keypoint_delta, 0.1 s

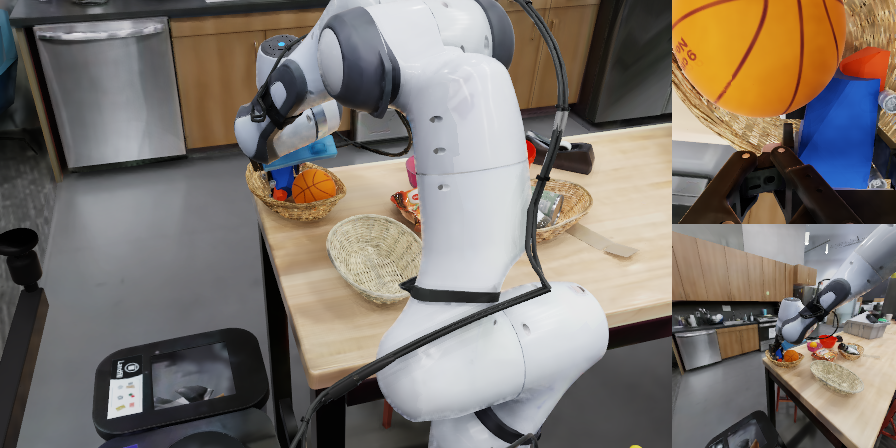R -111 657 1152, -7 92 39, -95 6 -30, 57. Camera 721, 0 56 83, 100 0 0

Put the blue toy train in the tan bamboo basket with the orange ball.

R502499495461502488536497512
